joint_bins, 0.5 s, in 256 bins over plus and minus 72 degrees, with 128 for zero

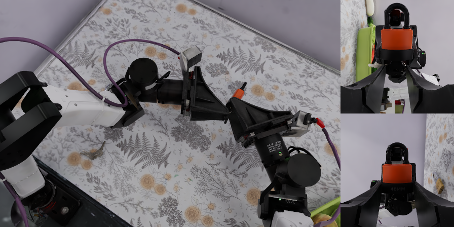R joints 24 108 50 59 -26 91, 406 -6 198, 64 77 0, 0 0 -100, 48. L joints -21 108 50 58 43 -91, 380 15 196, 46 -89 0, 1 0 100, 34. Camera 139 -6 762, 29 19 -94, 54 -84 0

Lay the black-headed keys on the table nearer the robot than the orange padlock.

128 128 128 127 128 128 10 128 128 128 128 128 128 94
